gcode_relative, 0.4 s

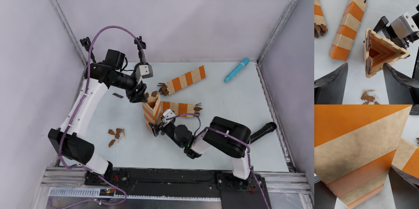R 271 80 100, 72 69 -2, 69 -72 0, 73. L 289 119 292, 17 -76 -63, -97 -24 3, 54. Camera -184 21 963, 53 6 -85, 4 -100 -4

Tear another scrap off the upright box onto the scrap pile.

T1 G91 G1 X0.0 Y0.0 Z0.3 A0.0 B0.0 C0.0 S66.9
T2 G91 G1 X-0.5 Y-0.5 Z-0.2 A0.1 B0.1 C0.0 S54.1
